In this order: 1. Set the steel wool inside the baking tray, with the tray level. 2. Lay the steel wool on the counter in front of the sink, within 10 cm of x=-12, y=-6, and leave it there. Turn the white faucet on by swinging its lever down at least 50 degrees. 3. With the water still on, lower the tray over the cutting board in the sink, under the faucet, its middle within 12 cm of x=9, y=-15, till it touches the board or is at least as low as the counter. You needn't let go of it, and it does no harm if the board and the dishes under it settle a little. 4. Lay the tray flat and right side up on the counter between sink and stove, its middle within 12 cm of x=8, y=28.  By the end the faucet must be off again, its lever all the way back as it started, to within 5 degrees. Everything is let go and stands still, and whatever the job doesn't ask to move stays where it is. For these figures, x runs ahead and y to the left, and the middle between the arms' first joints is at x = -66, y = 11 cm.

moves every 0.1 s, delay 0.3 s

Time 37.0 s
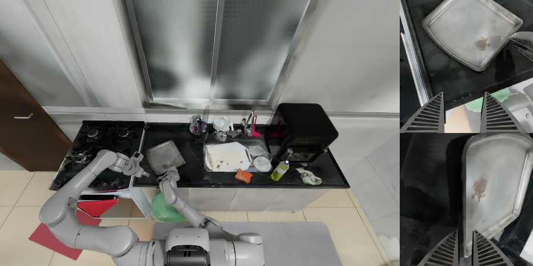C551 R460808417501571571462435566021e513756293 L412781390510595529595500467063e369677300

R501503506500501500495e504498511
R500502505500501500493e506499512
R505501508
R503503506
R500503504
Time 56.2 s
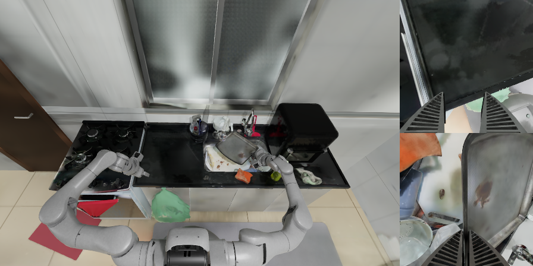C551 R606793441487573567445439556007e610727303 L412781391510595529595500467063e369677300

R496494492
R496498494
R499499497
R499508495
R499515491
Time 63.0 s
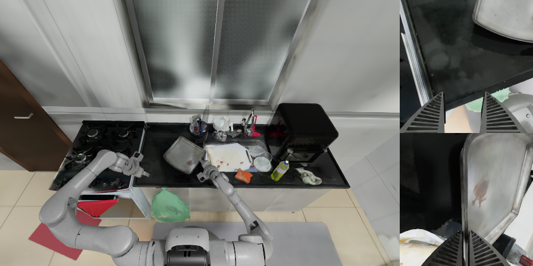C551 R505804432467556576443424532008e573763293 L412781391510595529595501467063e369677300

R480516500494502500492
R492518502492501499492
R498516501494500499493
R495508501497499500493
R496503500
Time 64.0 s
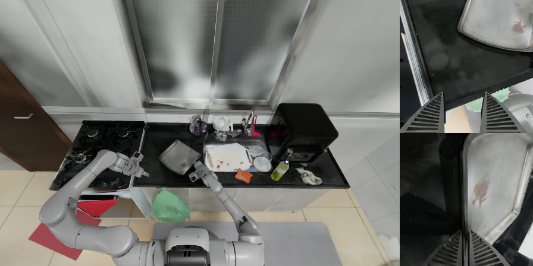C551 R495814432472565571444429543008e561765298 L412781391510595529595501467063e369677300

hold
hold
R503492492
R506485485
R512485489498500495506
R516488496495500490506
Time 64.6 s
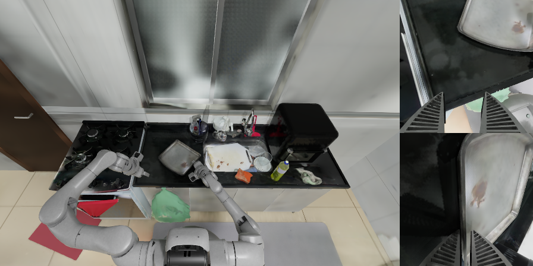C551 R494813432471565571445428543015e561764298 L412781391510595529595501467063e369677300

R509490502497499493500
R501493503
hold
hold
R500501499
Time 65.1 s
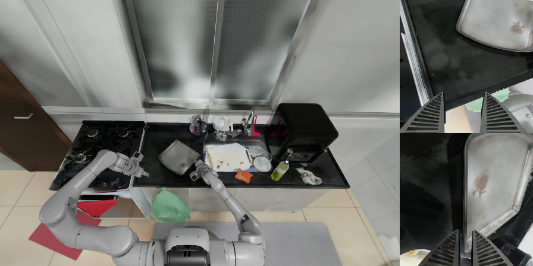C551 R499807429476569568439435545019e563763300 L412781391510595529595501467063e369677300

R500501499
R501501499
hold
R498506503
R495511507500501500500
R493510511
R494509512501502501500
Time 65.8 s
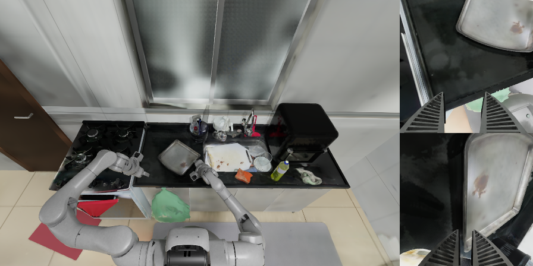C551 R499807429477570568439435545019e563763301 L412781391510595529595501467063e369677300

R496505510501502500496
R496502506
R497500506501500500493
R497500505
R497501505
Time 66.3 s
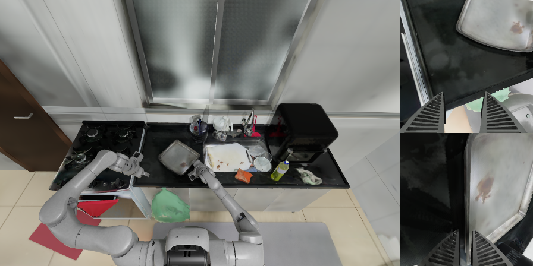C551 R496813432478570568439436547017e559763303 L412781391510595529595501467063e369677300

R496501505
R498501504
R499500503
R499500502
R499500502
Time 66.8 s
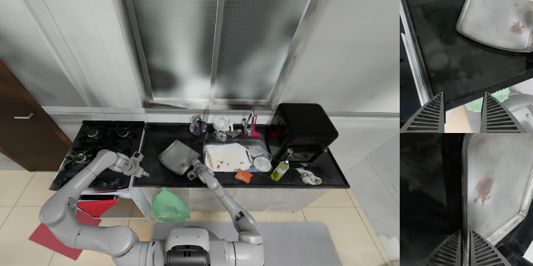C551 R494814434477570568439436546012e557763304 L412781391510595529595501467063e369677300

R500500502
R500501502
hold
hold
hold
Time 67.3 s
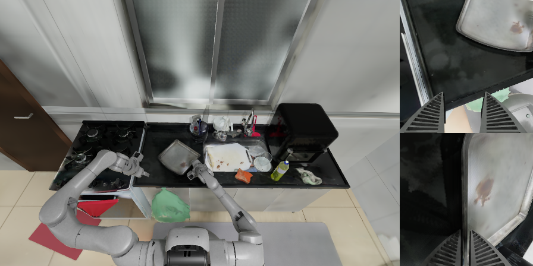C551 R494815434477570568439435546012e557763304 L412781391510595529595501467063e369677300

hold
R501501501500501500488
R501501501500501500488
R501500501500500500492
R501500500500500500492
R501500500500500500492
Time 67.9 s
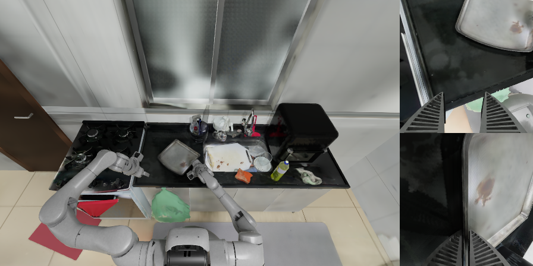C551 R494815434477570568439435546008e557763304 L412781391510595529595501467063e369677300

R500495500
R500491500
R499482501503500503492
R499474502506500507492
R500473500506500508492
R501475499506500508492
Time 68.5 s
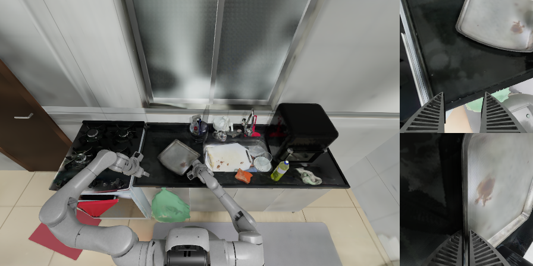C551 R494813434477569568439435546008e557763303 L412781391510595529595501467063e369677300

R500484500504500506492
R500496499
hold
R500497501
R500497501
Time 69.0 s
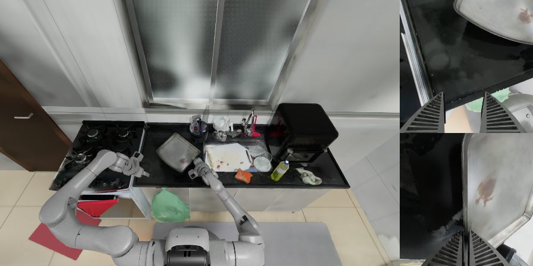C551 R494803434470561574446426540008e561764299 L412781391510595529595501467063e369677300

R500498501
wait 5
R515498499499498500493
R530497498499496499493
R529500498500497498493
R527502496500496498493
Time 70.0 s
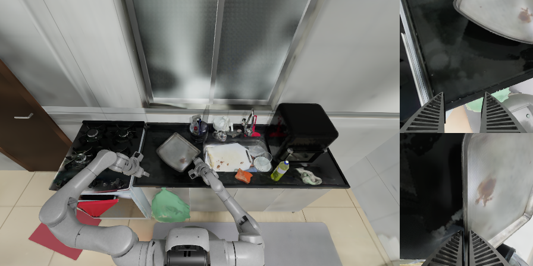C551 R494802434469560573447425540008e563764299 L412781391510595529595501467063e369677300

R531500495500495499493
R528500497500496499493
R527502496499495498493
R532501496499495499493
R530501498500497498493
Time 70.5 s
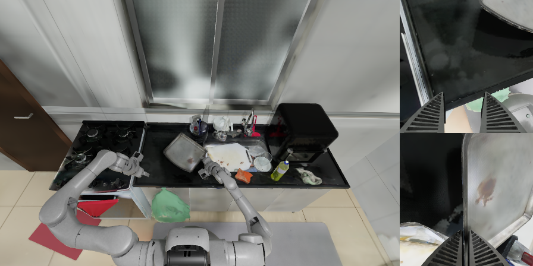C551 R508800434465560572445425537008e574762298 L412781391510595529595501467063e369677300

R529503495500496498493
R532501495499495499493
R530502497499496498493
R529502496499496499493
R533500497500495499493
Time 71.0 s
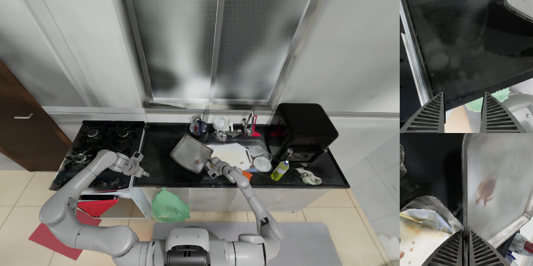C551 R521799433461560569442425532008e585757296 L412781391510595529595501467063e369677300

R530501498500497498493
R529501497499496499493
R532499497499495500493
R531499499500497499493
R530498499499502498493
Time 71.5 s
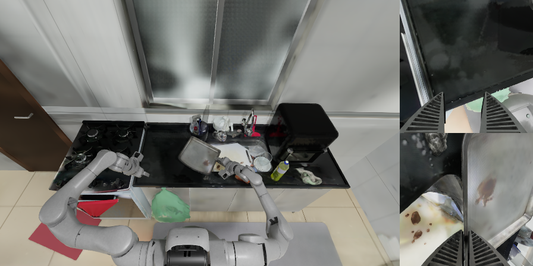C551 R538799432456561566439426528008e594750296 L412781391510595529595501467063e369677300

R534499497498505497493
R528502497498505497493
R528503496498505497493
R533501496498506497493
R529502497499506498493
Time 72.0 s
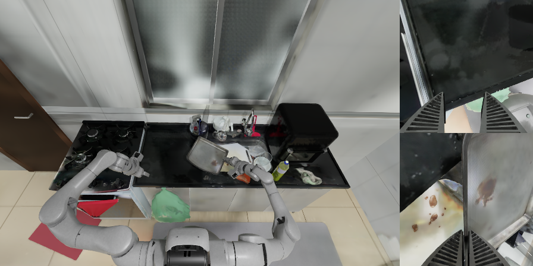C551 R553798431458563565438428530007e600745295 L412781391510595529595501467063e369677300

R529504496498506498493
R533504495498506497493
R529502497498505497493
R529504496498506498493
R535502497498507498493
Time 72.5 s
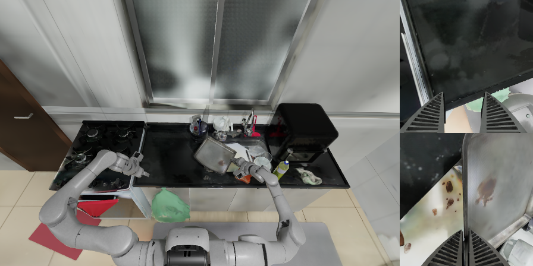C551 R568797431467566568438431538007e604743292 L412781391510595529595501467063e369677300

R529504496498506497493
R528504496498505497493
R529503497498506498493
R530502497498506498493
R517502497499503499493
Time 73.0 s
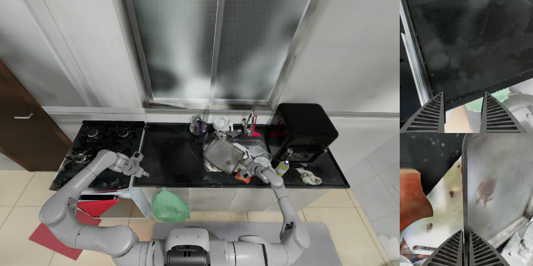C551 R582798430477568569440434545007e606741289 L412781391510595529595501467063e369677300

R515502498499503499493
R515502498499503499493
R516502498499503498493
R513502498498502499493
R511502499499502499493
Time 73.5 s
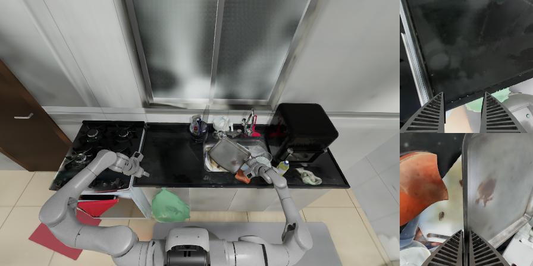C551 R591798429483570570442436550007e608739287 L412781391510595529595501467063e369677300

R509500499
R508501499499502499493
R508501499
R507501499
R507500500500501499493
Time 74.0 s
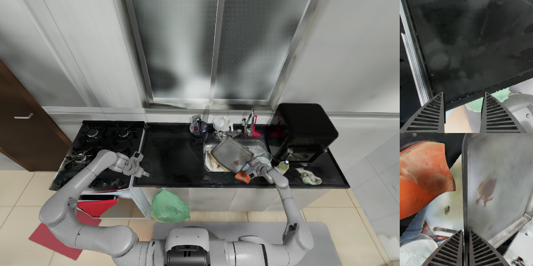C551 R597798429487571569443437553007e608738287 L412781391510595529595501467063e369677300

R504499500
R503500500
R503501499
R502501499
R502501500
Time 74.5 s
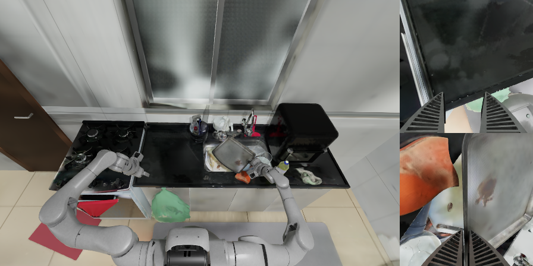C551 R599798429488571569443438554007e609738287 L412781391510595529595501467063e369677300

R502500500
R502500500
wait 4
R508501508499500500493
R516502516498500500493
R516497522
R512493526500500500493
R506492525
R501490525
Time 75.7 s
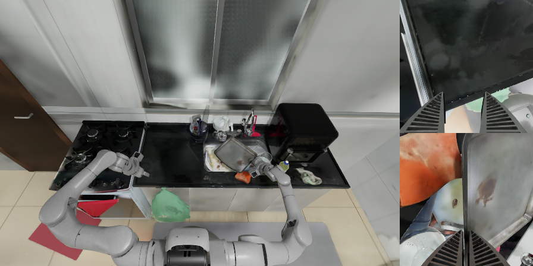C551 R605800431489573567443440556007e607738292 L412781391510595529595501467063e369677300

R499488517
R496485509
R497486503
R496486501
R497485500
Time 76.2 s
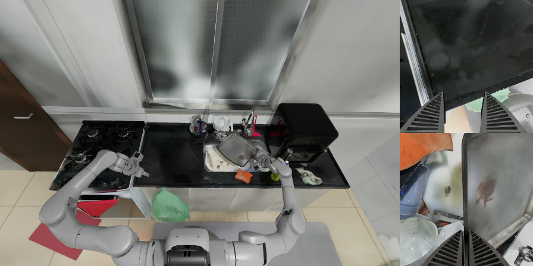C551 R608797441490573567443441556007e603736304 L412781391510595529595501467063e369677300

R497484500
R497484499
R497485497502499501493
R497491497
R496498499
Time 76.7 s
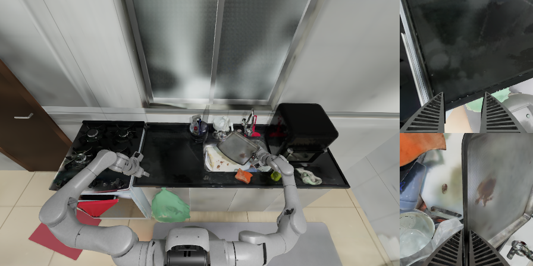C551 R608791441490574567442441557007e605734304 L412781391510595529595501467063e369677300

R496505496
R497511492
R494513486
R492512484
R492509488
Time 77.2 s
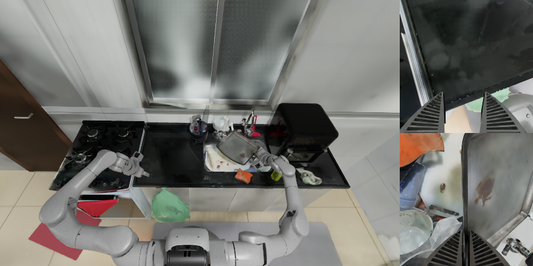C551 R608789439489572568442440555008e606734302 L412781391510595529595501467063e369677300

R492506490500500501492
R491501491
R491502491501500501492
R493503492
R494503493
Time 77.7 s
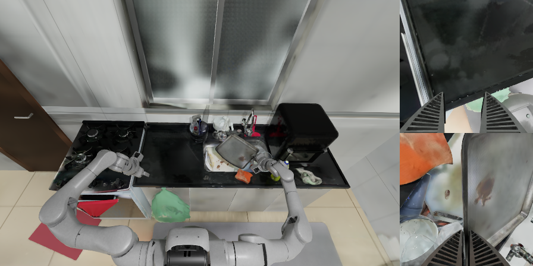C551 R605792434489572569442439555008e608735295 L412781391510595529595501467064e369677300

R494502494
R494501495
R494501495501500500492
R495501496
R497503497
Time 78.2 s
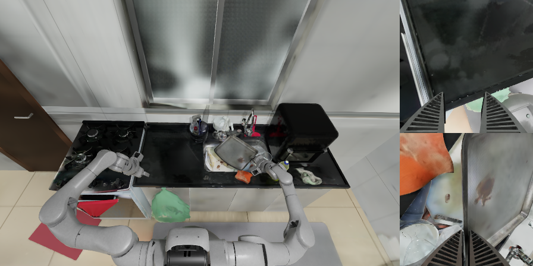C551 R603792431489571569442439554008e609736290 L412781391510595529595501467064e369677300

hold
hold
hold
R485501501501497501492
R469503501501494502492
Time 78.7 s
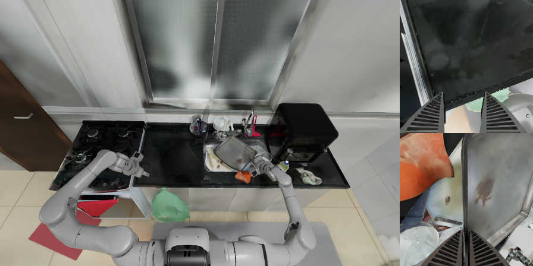C551 R602792430489571570442438554008e610736288 L412781391510595529595501467064e369677300

R469505500501494502492
R468502502502493502492
R464503502502493502492
R468503501501494502492
R468502501501494502492
R463503502502493502492
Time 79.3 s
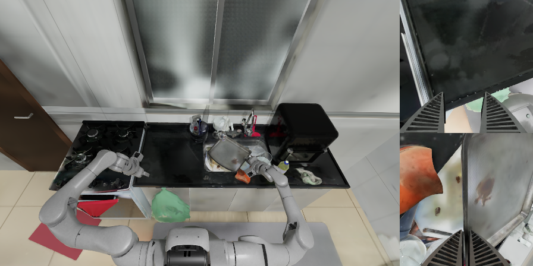C551 R590794430482569570439436547008e608738288 L412781391510595529595501467064e369677300

R467502502502494502492
R468501502501494502492
R464502502502493502492
R468501502502493502492
R468502501501493502492
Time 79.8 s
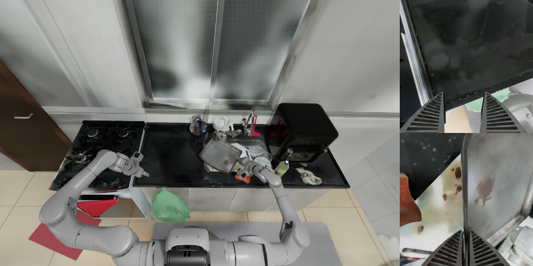C551 R575796431473567570437433540008e606741290 L412781391510595529595501467064e369677300

R464502502502493501492
R468501502502494501492
R467501501501494502492
R463502502501493503492
R468501502502494502492
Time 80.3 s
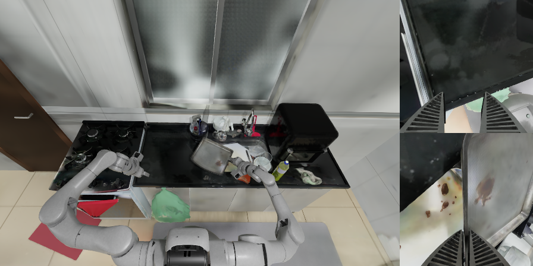C551 R559797431464564568434431530008e602744293 L412781391510595529595501467064e369677300

R469500502501499501492
R464502501500503500492
R468502501501503501492
R467504500501503501492
R465506500500505500492
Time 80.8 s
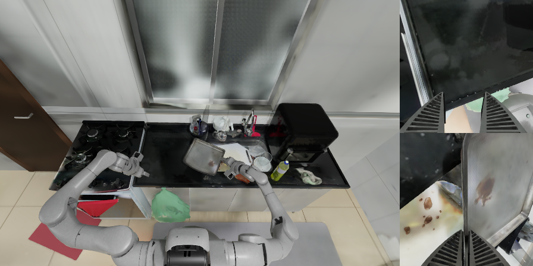C551 R544798432460562567433430525008e598748296 L412781391510595529595501467064e369677300

R466503499500503501493
R467502500500503501493
R465505501500504500493
R467500502500503501493
R468499503500504501493
